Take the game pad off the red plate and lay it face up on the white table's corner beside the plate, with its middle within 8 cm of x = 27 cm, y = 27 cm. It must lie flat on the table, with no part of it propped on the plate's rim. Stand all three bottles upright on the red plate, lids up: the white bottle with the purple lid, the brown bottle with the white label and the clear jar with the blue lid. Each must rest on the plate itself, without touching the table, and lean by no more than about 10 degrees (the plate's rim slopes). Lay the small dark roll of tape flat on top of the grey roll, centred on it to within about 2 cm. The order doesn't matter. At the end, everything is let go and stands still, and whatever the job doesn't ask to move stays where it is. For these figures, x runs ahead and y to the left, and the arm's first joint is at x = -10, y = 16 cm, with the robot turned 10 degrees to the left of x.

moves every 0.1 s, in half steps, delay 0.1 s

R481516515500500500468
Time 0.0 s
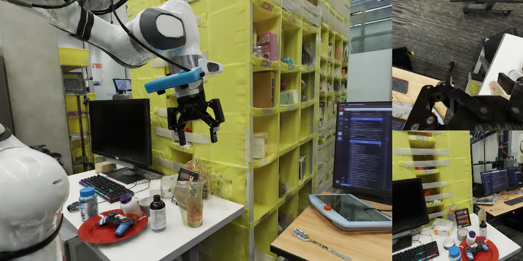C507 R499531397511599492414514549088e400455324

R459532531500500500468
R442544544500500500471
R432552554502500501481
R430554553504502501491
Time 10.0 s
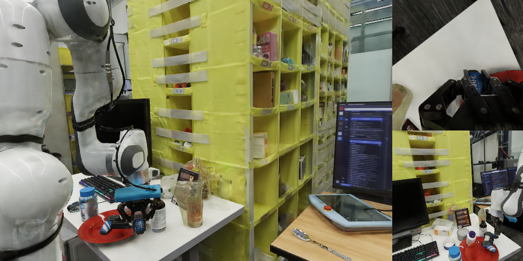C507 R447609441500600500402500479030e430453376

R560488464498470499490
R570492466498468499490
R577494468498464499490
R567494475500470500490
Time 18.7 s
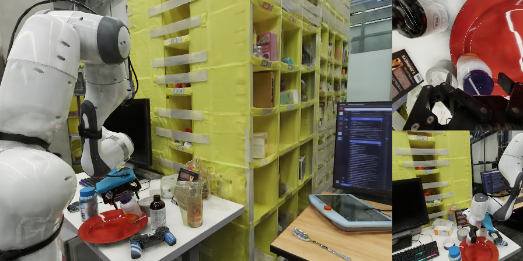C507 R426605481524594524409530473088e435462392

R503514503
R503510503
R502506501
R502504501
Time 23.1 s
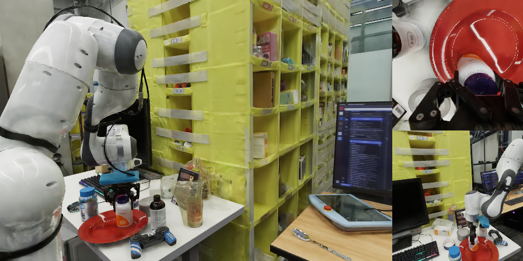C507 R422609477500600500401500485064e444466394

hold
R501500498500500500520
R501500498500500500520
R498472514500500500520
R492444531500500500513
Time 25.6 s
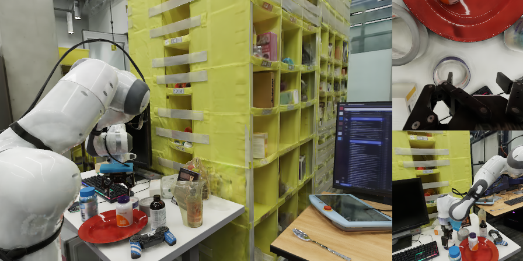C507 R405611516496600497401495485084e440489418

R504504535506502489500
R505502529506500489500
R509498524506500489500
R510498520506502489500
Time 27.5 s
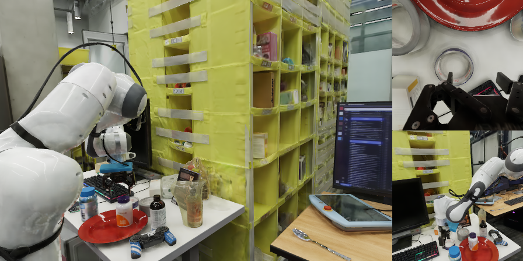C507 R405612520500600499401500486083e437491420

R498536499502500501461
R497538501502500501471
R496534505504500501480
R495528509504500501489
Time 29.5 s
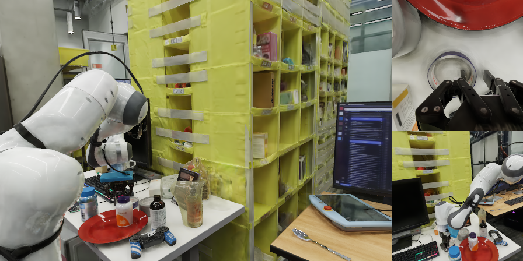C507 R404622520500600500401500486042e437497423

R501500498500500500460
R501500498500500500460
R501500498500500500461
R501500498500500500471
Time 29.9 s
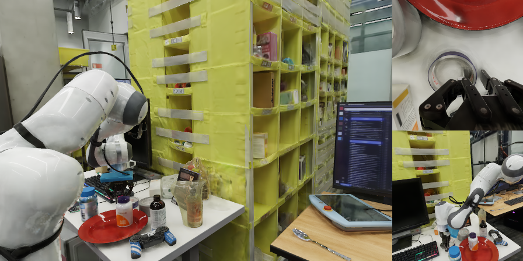C507 R405622520500600500401500486025e437497423

R501500498500500500480
R501500498500500500490
R501500498500500500493
R501500498500500500493
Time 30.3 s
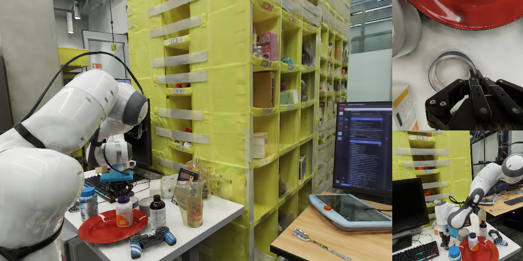C507 R405622520500600500401500486008e437496423

R501500498500500500493
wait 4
R506472494
R511446491
R526416483
R536392472
R540400460
R541418450493498502493
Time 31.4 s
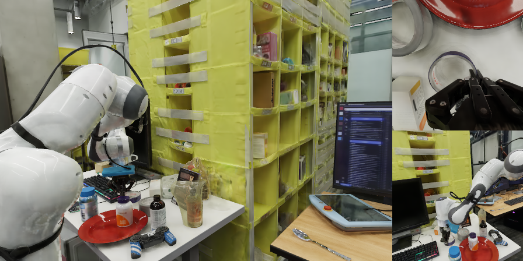C507 R409613521501600503401501487008e438491420

R549446438493496502493
R558466430492496504493
R565482426492496506493
R564488430496496507493
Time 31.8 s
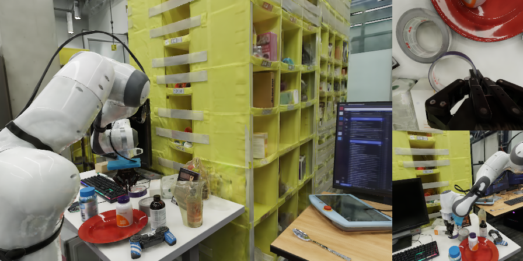C507 R418606515503600502401503487008e442483414

R557490439498496508493
R544488447498496506493
R523484461498496506493
R512486468498496506493
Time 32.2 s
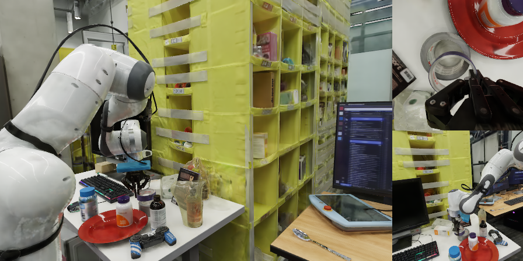C507 R429608508502600501401502487008e446480409

R508488475498496506493
R507490477498498506493
R509490480498498506493
R507490483500498506493
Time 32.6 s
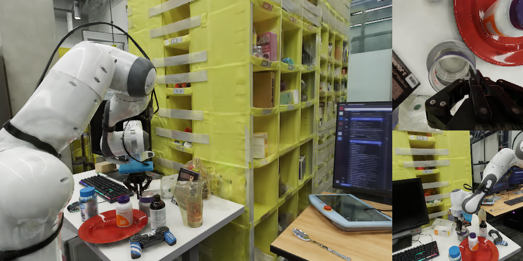C507 R432608504502600500401502487008e447478407

R504492489500496506493
R501496490500496506493
R501500492
R501502492
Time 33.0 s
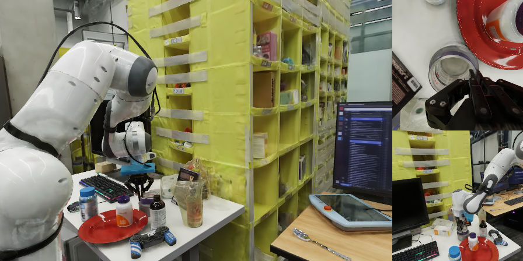C507 R434609503502600500401502487008e448478406

R499500496
R497496497
R497496497
R497496497
R497496497
R497496497
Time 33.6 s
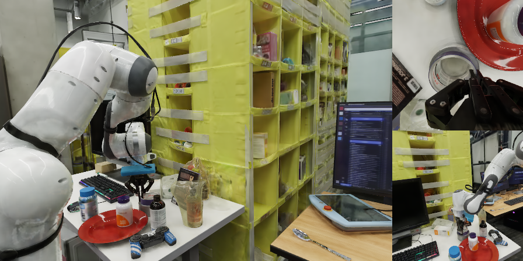C507 R434610503501600500401502486008e448478406

R497496497
R499498497
hold
hold
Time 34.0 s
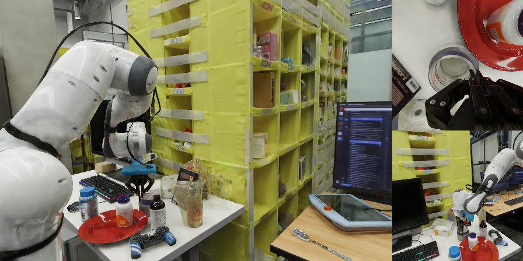C507 R434609502500600500401500485008e448478406

hold
hold
R499498497498502499540
R499498497498502499540
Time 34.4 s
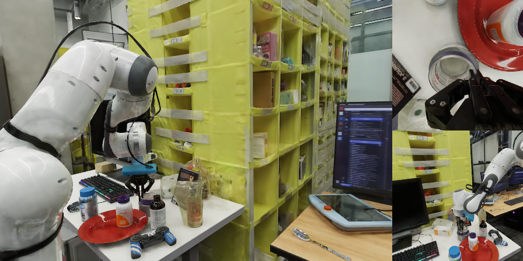C507 R434609502499600500401499485009e448478406

R509466490499512497540
R523434486501522498537
R537420470499536497529
R546420454499548496520
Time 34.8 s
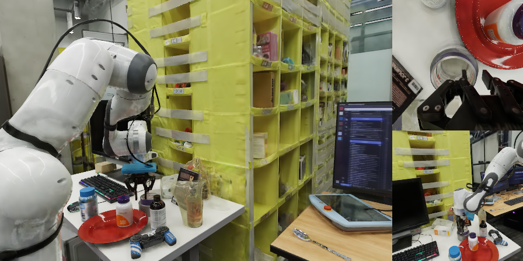C507 R435606502498600501400498491041e447475404

R542428436497554495511
R534436425497556497500
R528438419497556497500
R527438416497556497500
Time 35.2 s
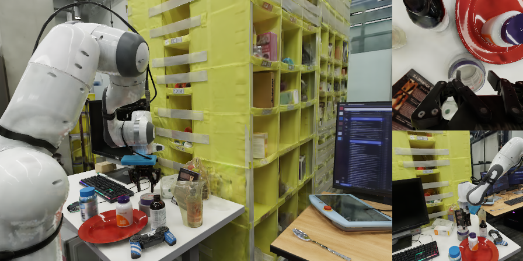C507 R442597495498600501401498516057e444467395

R525440416499556497500
R525442416499556496500
R529446417499556496500
R529452421499556496500
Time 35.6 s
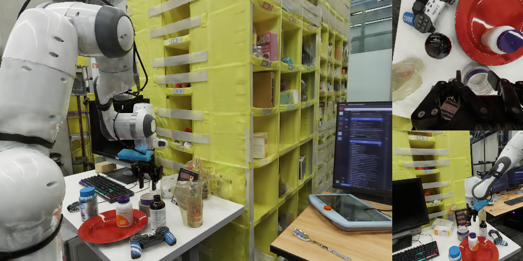C507 R447589483498600500410498543057e438459385

R520464443501540496500
R524474451501536496500
R524480459501534496500
R526486464501534496500
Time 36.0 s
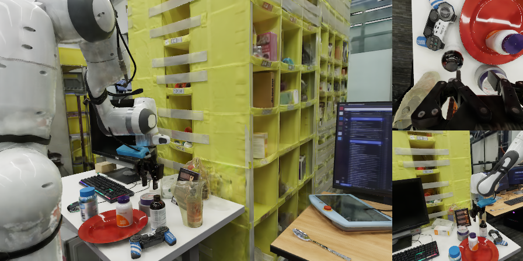C507 R451585473499600500421499561057e431454377

R521488473501526496500
R519492481501522498500
R517496486501518498500
R516498490501516498500
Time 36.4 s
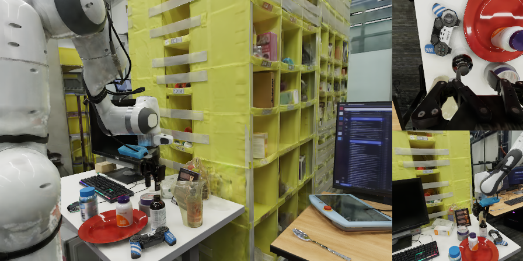C507 R455584468499600500429500570057e429453374

R514500494501516498500
R512500495501514498500
R512500495501514498500
R512500495501514498500
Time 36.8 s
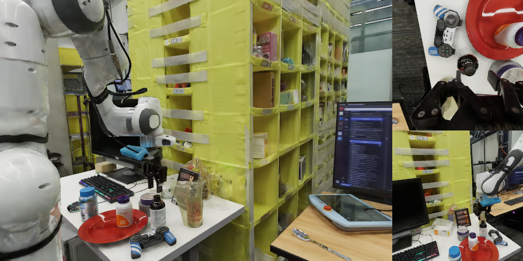C507 R457585466499600500434500575057e429452373

R509498499501510498500
R505496504501508498500
R502494507
R499494508
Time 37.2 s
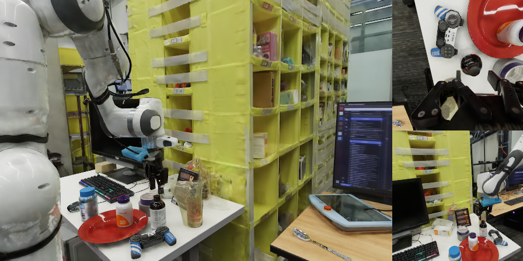C507 R459585465500600500437500578057e429452373

R499494508
R499494508
R500494506
R498496506
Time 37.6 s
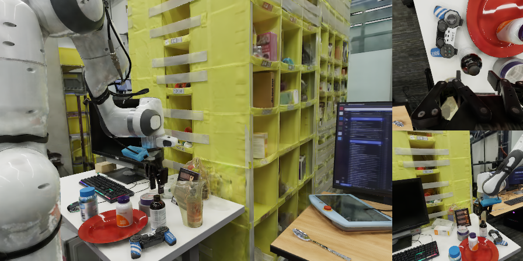C507 R459585465500600500438500579057e429452373

R498496506
R498498506
R501500504
hold
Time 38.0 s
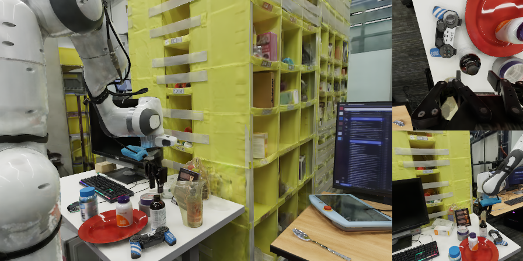C507 R458585465500600500439500579057e428452373

R504500501
R504500501
hold
hold
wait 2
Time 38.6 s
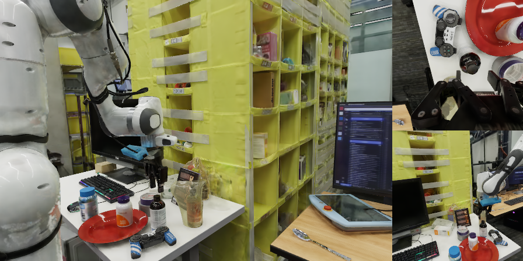C507 R459584466501600501438500579057e428452373

hold
R497518501
R497530501
R497538503
R496540505
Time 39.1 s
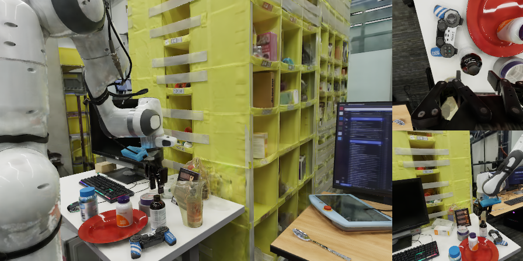C507 R459586465501600499438501579057e429453373

R498536508
R499530508
R500528506
R502526507
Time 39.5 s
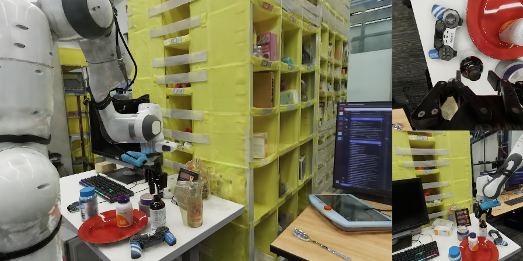C507 R458590465500600499438501578057e432454376

R503526505
R503520505
R503514505
R503510505
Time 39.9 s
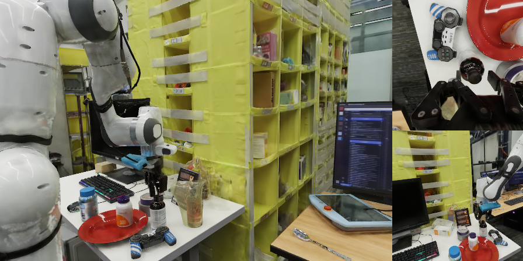C507 R458593465500600499438501579057e434455377

R505506506
R503506503
R499504502
hold
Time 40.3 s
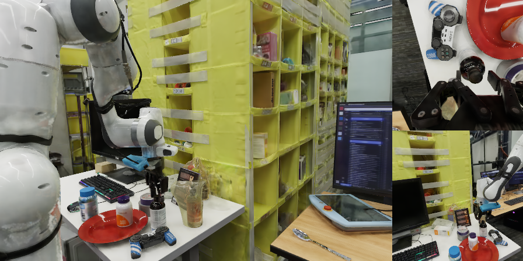C507 R458594466500600500438500579057e435455378

hold
hold
hold
hold
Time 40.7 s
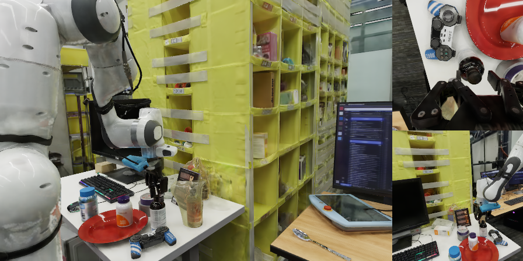C507 R458594466500600500438500579057e435455378

hold
R501498498500500500460
R501498498500500500460
R501498498500500500460
R501498498500500500460
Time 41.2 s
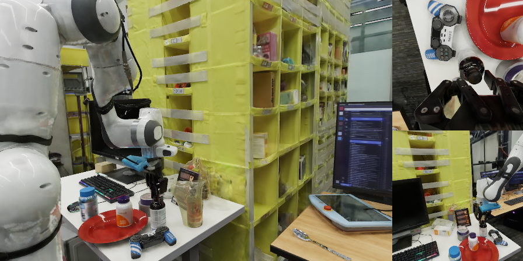C507 R458594466500600500438500579039e435455378

R501498498500500500466
R501498498500500500474
R501498498500500500474
R501498498500500500474
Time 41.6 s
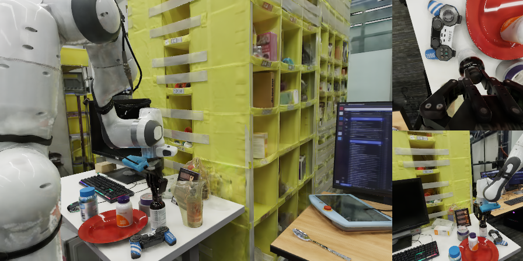C507 R458594466500600500438500579026e435455378

R501498498
R501500498
R501500498
R501498498
R497466503
R495434509
R483422507
R468418507
R441434494
R418454482
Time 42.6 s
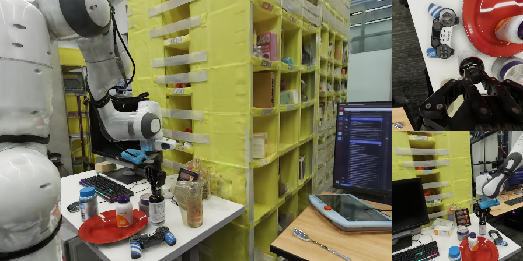C507 R457587467501600501439500579026e430453375

R422470475
R417484465
R417490459
R411494457
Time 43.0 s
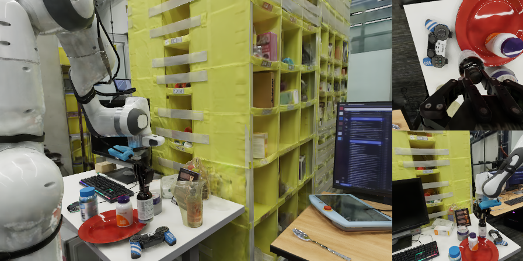C507 R445584465500600500438500578026e423451371

R433492468
R432494470
R431498474
R424502476
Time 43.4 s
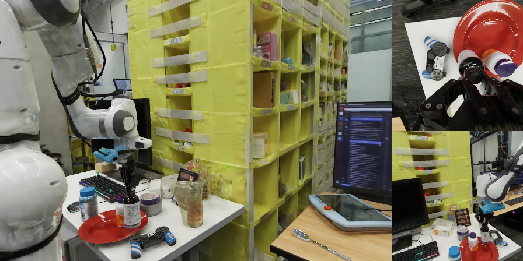C507 R434585459500600498437501578026e418450367

R427508485
R437510495
R449510503
R462508507
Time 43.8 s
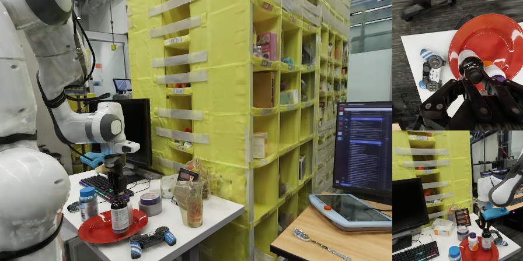C507 R424588456500600498437501578026e414450365

R472510510
R479514512
R481516513
R483518514
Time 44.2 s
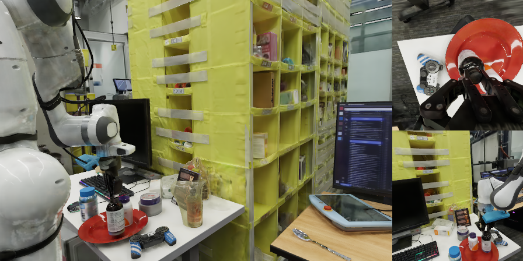C507 R421589456500600499438501579026e414450366

R484520516
R484518516
R487514515
R489508515
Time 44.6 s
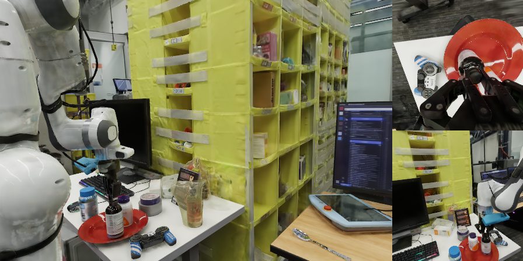C507 R419592457500600499438501579026e416451369

R491502514
R493498515
R493498515
R493498515
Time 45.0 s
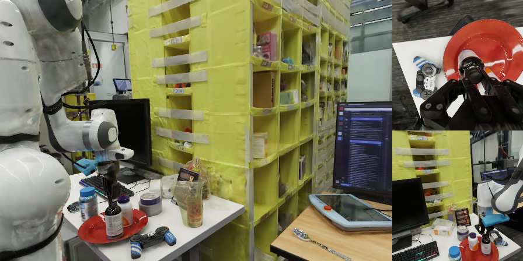C507 R419593457500600499438501579026e417451370

R494498513
R496498511
R499498508
R503500505
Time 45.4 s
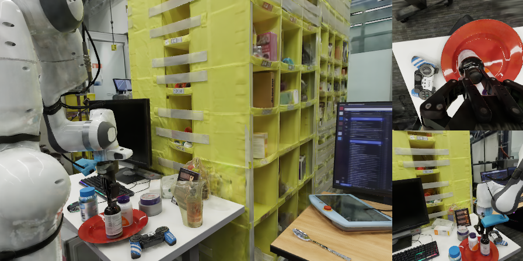C507 R418593458500600500438500579026e417451370

hold
hold
hold
hold
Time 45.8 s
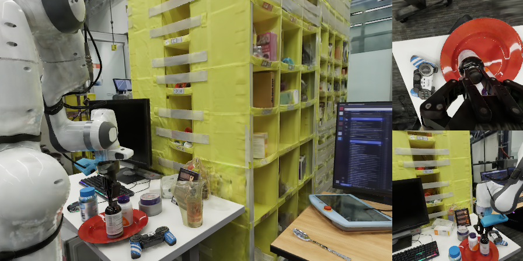C507 R418593458500600500438500579026e418451371

hold
R500498500500498500540
R500498500500498500540
R491476508500498500540
R481458513498498499540
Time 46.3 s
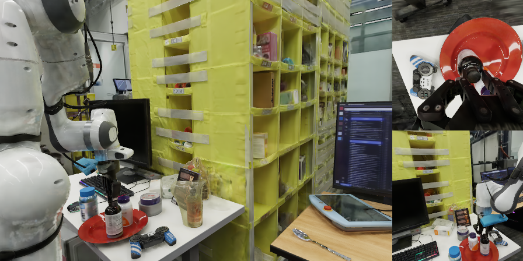C507 R418593459500600501438500579039e418451371

R460456525497500501540
R440462536496500501535
R432474535495502503526
R427488540495502503518
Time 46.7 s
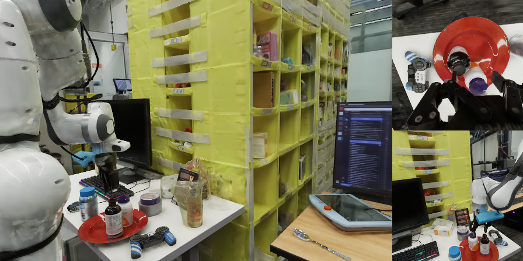C507 R414586465501600502437499578075e417451370

R427502546495502503509
R428510546492502504500
R425516552492502506500
R424518555492502506500
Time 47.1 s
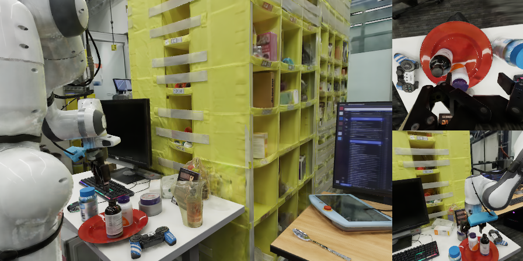C507 R404583473502600504437499578088e418452374

R426518554492502506500
R426520554491502503500
R432520550491502503500
R439522546491500503500
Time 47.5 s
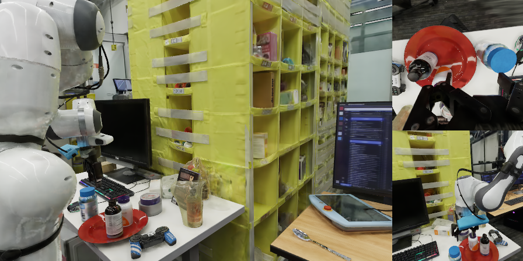C507 R393583482501600504438498578088e423455383

R448522538491500501500
R459522529491500501500
R466522521492502499500
R472522514492502499500
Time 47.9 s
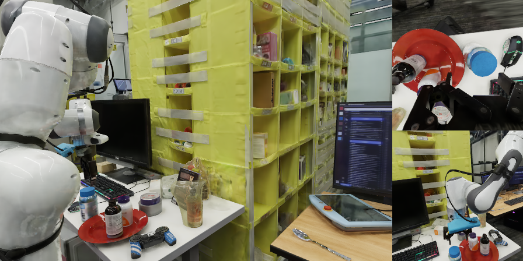C507 R386583489500600503438497578088e425459391

R478520510492500499500
R481520507492500499500
R484518505494500498500
R482520505494500498500
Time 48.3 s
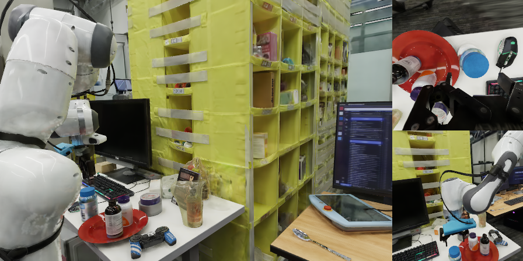C507 R383584492499600502438497578088e425461394

R482520503494500498500
R486520498492500498500
R491518495492500498500
R496518492492500498500
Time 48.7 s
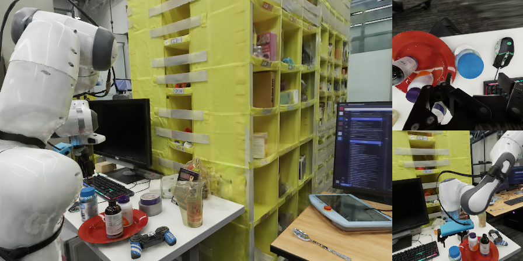C507 R381584493499600503438497578088e425462396

R497518491492500498500
R497518489494500498500
R497516491
R495510494
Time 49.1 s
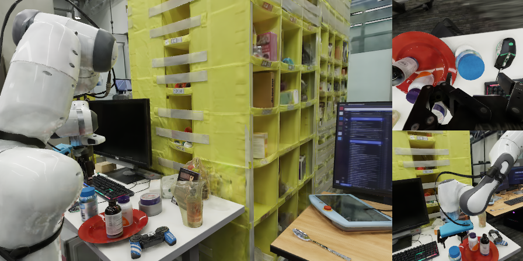C507 R380585493500600501438499578088e425463397

R499504497
hold
hold
hold
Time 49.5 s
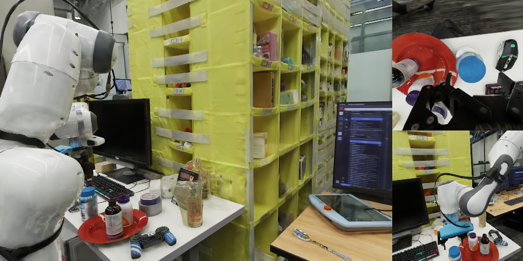C507 R380586493500600500438500578088e424464398

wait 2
R501514498
R501524498
R499532497
R498536499
R495532503
R494530505
